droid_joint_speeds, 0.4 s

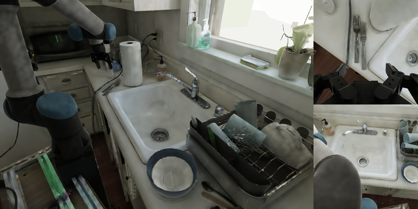R joints -133 -84 114 -126 -96 7, 261 446 164, 13 -1 -99, 64 -77 9, 85. Camera 82 -623 555, 38 75 -54, 89 -46 -1

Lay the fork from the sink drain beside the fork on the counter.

[0.00, 0.00, 0.00, 0.00, 0.00, 0.00, 0.00]
